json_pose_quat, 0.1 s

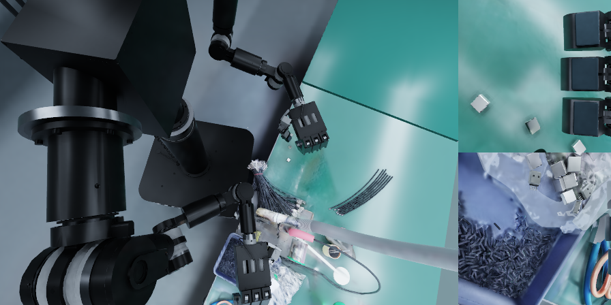R 377 -454 58, -10 0 -99, 38 93 -4, 89, tips -113 -49 141, -140 -149 137, -116 -171 137, -90 -189 129. L 463 57 68, 0 12 -99, 92 -38 -5, 23, tips -112 69 128, -96 96 125, -73 116 125, -50 133 117. Base. Camera 254 -320 920, -6 31 -95, 98 19 0
{"right": {"position": [0.377, -0.454, 0.058], "rotation": [0.049, -0.193, -0.980, 0.010], "gripper": 0.089, "thumb": [-0.113, -0.049, 0.141], "index": [-0.140, -0.149, 0.137], "middle": [-0.116, -0.171, 0.137], "ring": [-0.090, -0.189, 0.129]}, "left": {"position": [0.463, 0.057, 0.068], "rotation": [0.051, -0.830, -0.555, -0.035], "gripper": 0.023, "thumb": [-0.112, 0.069, 0.128], "index": [-0.096, 0.096, 0.125], "middle": [-0.073, 0.116, 0.125], "ring": [-0.050, 0.133, 0.117]}, "base": [0.000, 0.000, 0.000]}

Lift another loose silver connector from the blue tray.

{"right": {"position": [0.378, -0.462, 0.051], "rotation": [0.051, -0.147, -0.985, 0.078], "gripper": 0.056, "thumb": [-0.113, -0.058, 0.136], "index": [-0.119, -0.124, 0.137], "middle": [-0.095, -0.144, 0.137], "ring": [-0.071, -0.163, 0.129]}, "left": {"gripper": 0.022, "index": [-0.095, 0.096, 0.125]}}
